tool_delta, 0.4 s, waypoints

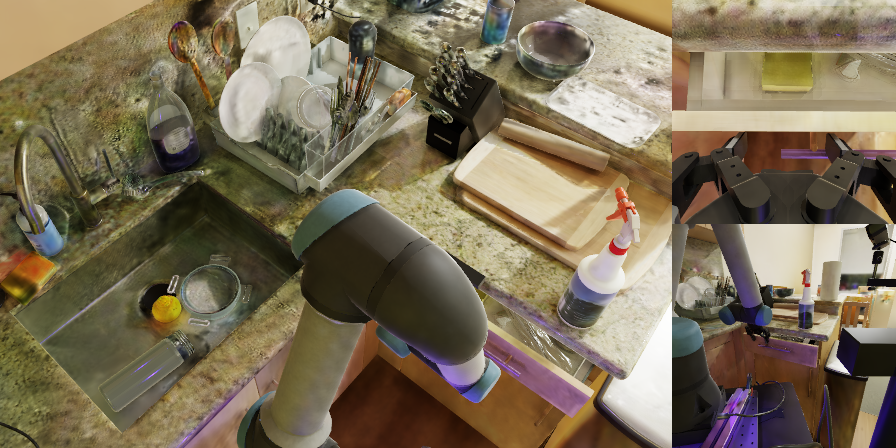R 250 1155 657, 22 94 26, 75 0 -66, 81. Camera 1247, 0 78 62, 100 0 0

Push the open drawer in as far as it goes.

R503500500500500500499
